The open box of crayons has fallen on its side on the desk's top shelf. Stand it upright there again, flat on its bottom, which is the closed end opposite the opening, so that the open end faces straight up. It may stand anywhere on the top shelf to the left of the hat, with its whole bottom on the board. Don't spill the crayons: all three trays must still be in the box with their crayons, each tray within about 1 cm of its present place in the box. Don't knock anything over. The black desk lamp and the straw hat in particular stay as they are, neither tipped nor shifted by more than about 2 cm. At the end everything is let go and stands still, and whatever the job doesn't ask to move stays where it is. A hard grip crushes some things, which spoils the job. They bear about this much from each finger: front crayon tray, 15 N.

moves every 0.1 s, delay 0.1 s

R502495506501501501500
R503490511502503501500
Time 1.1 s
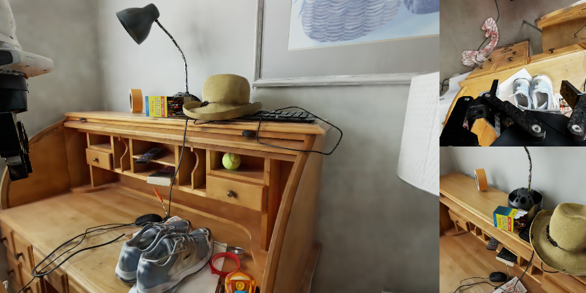C512 R412538343517598493441516579088e301453286

R507478526504506503500
R511467540505509504500
R513458551506512506500
R516454558506514507500
R518453561507514508500
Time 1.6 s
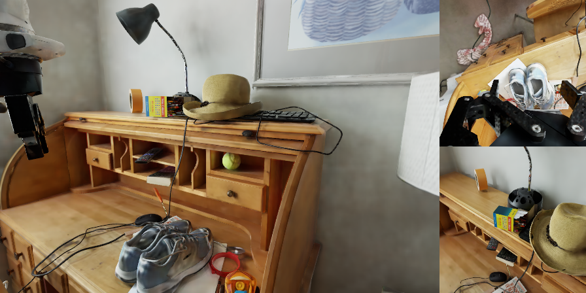C512 R416528355515599499449508585088e306450290

R519454563507515509500
R519455564507515509500
R520455564506515509500
R520456565506515509500
R520457566507515509500
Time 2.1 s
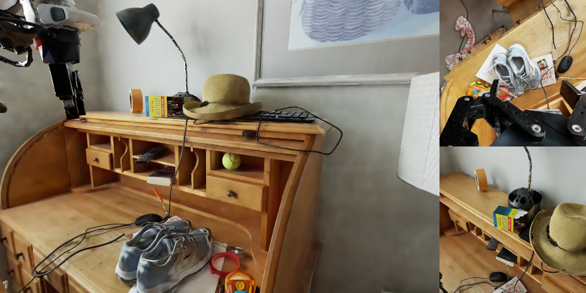C512 R422511377508599508465495593088e320445300

R520458567507515509500
R520459568507515509500
R518464562507514509500
R517468557506512508500
R516472551505511507500
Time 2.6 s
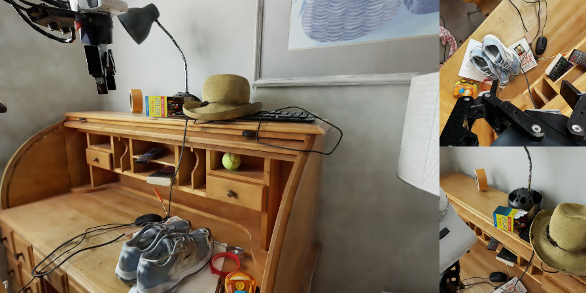C512 R429498399502598518482483597088e333444312

R511480536503508506500
R510481536503508506500
R509481539504509506500
R510478545505510506500
R507483535504507505500
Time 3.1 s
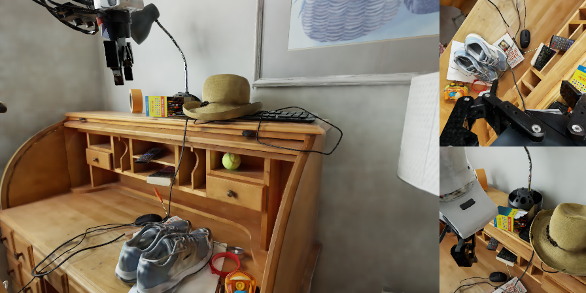C512 R434491413500597524493477597088e343446320

R509484537504507505500
R510485539504508506500
R511483545505510506500
R508487536504508505500
R509490538504508505500
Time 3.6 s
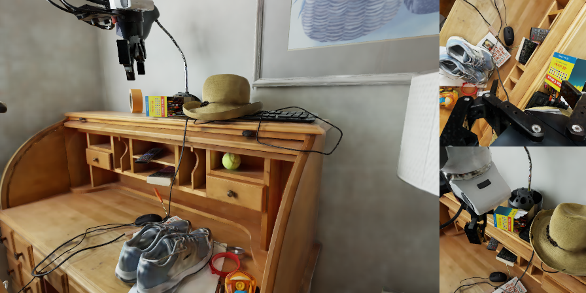C512 R438487426499596529503471596088e351449328

R510491541504508506500
R511490546505509506500
R509492536504507505500
R508495534503506505500
R507497531503506505500
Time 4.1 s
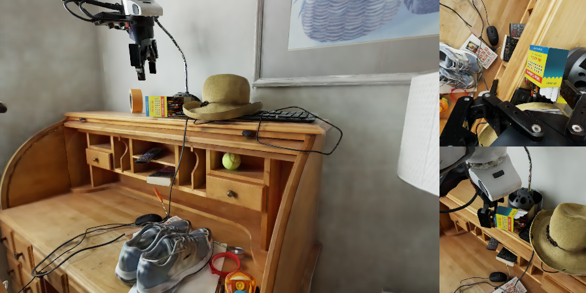C512 R442486438498594534513466593088e358454336

R506497530503506505500
R505497528503505504500
R504497524503504504500
R502497519502504503500
R501497516502503503500
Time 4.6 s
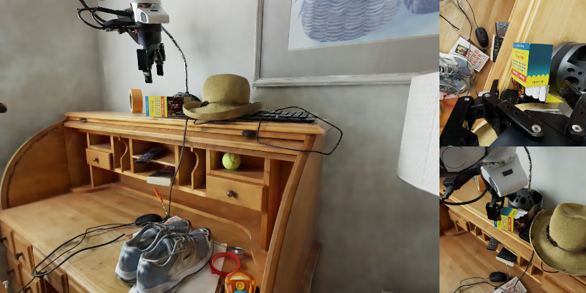C512 R445486447497593538519464591088e364458341

R500497514502503503500
R500497513502503503500
R500497513502503503500
R500498513502503503500
R500498511501502502500
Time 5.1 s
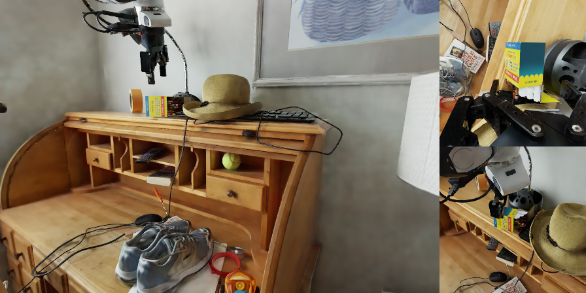C512 R446487450497592539522463590088e366460343

R499497508
R498496506
R498496504
R497496503
R497497502
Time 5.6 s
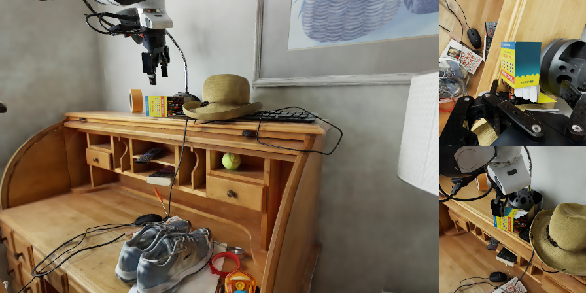C512 R446487452498592540523462590088e367462345

R497498502
R498499502
hold
hold
hold
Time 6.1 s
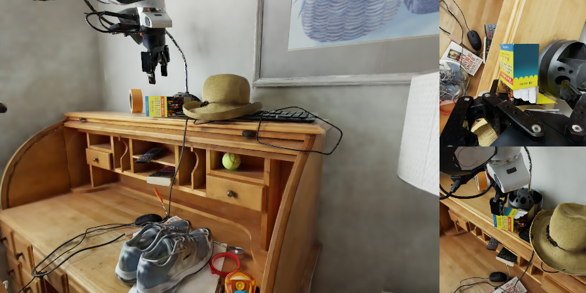C512 R446486453497592539524462590088e367463346

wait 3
R500506501499500501500
R500512504498501502500
R500525509496501503500
R500532512495501503500
R501531513494501503500
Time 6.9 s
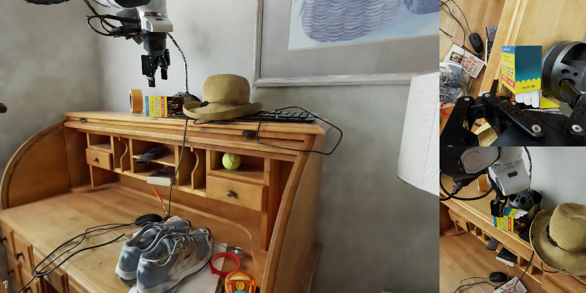C512 R445492454494593537525466590088e369465347

R502528511495501501500
R504523508495500500500
R504519505495500499500
R504515504496500498500
R504512503496500498500
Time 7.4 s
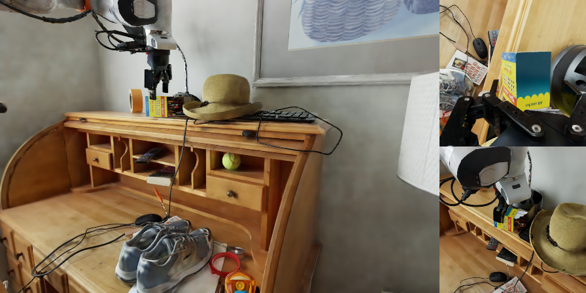C512 R444501458490594533526471592088e372469352

R504510501496501498500
R504509501497501498500
R504509501497500497500
R504510500497500497500
R504509500497500497500
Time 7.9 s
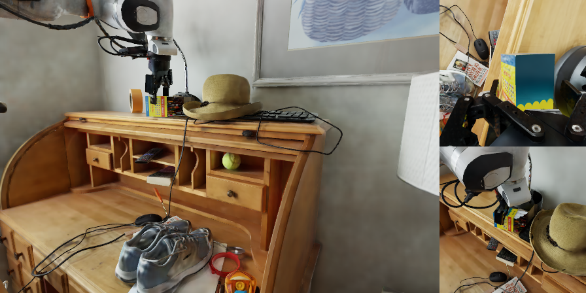C512 R444505459489594531526473593088e373472353

R505506500497500497500
R505504499498501497500
R505502499498501497500
R505501498498501497500
R505501498498500497500
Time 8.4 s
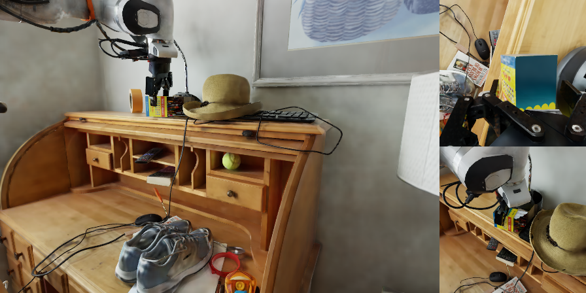C512 R444506460489595530527473593088e373472354

R505501498498500497500
R503501498
R502501499
hold
hold
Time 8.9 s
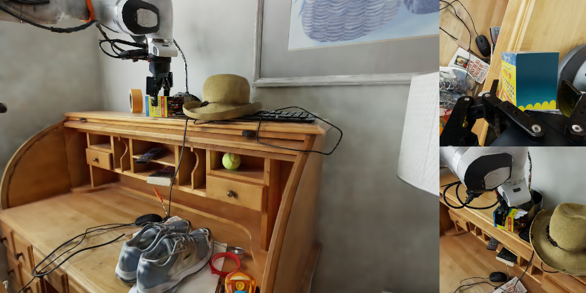C512 R445506459491595529526474593088e373472354

hold
hold
R500500500500500500460
R500500500500500500460
R500500500500500500460
